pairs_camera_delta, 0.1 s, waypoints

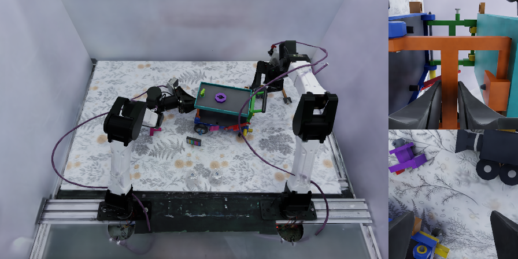R 292 -186 1069, -32 4 95, 94 15 31, 74. L 19 -114 1015, 95 -27 15, -1 -50 -86, 14. Camera 937, -1 -50 -86

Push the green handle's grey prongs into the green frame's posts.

R: position x=-46 y=-28 z=+30 rotation rx=+1.5 ry=+13.5 rz=-15.5 grip=+1 | L: position x=+0 y=+0 z=+0 rotation rx=-0.5 ry=-0.2 rz=-0.4 grip=-14
